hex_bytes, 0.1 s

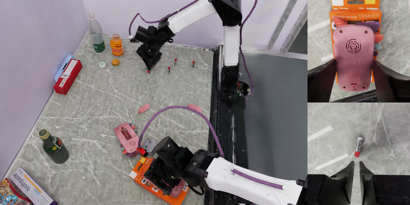R -15 806 797, -34 90 25, 59 0 80, 12. L 43 781 260, -42 86 27, 53 0 85, 67. Camera 850, 1 81 59, 100 -1 0

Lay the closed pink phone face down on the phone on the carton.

800800800800800800DDE8008008008008008009F9
